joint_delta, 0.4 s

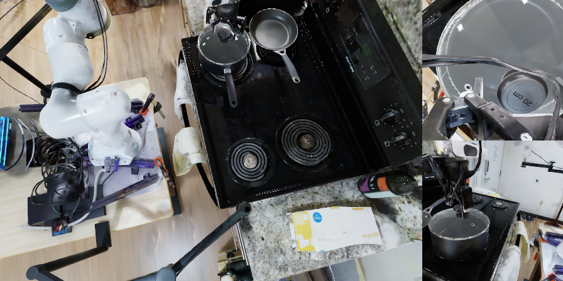R joints 96 78 -105 -108 70 78 110, 496 250 196, -7 -6 -100, 83 -56 -2, 80. Camera 287 -370 961, 7 28 -96, 97 -25 0

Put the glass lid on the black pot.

R488481432544464434498501
